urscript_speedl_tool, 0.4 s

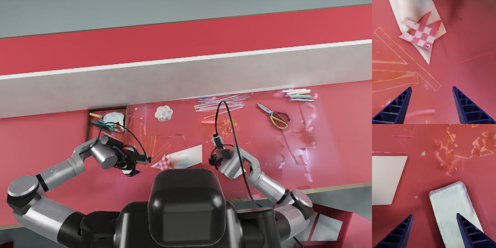R 154 1167 290, -11 92 37, 94 -2 33, 64. L -232 1127 238, 39 92 2, -6 4 -100, 62. Camera 1230, -1 93 37, 100 1 0

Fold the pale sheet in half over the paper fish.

speedl(in_tool([0.061, -0.095, 0.046, -0.17, 0.05, 0.45]), a=5) # right
rq_move(156) # right
speedl(in_tool([-0.081, 0.012, -0.073, 0.16, 0.12, -0.43]), a=5) # left
rq_move(100) # left
